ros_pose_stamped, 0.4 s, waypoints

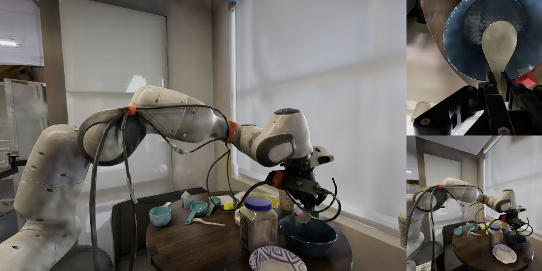R 750 -138 141, 41 7 -91, -19 98 0, 12. Camera 165 -555 427, 44 90 -7, 90 -44 -2
pose: {position: {x: 0.7497, y: -0.1381, z: 0.1410}, orientation: {x: -0.092, y: 0.973, z: 0.018, w: 0.210}}
gripper: {position: 0.0121}

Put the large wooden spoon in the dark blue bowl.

pose: {position: {x: 0.7662, y: -0.1457, z: 0.1116}, orientation: {x: -0.100, y: 0.965, z: 0.027, w: 0.239}}
gripper: {position: 0.0002}
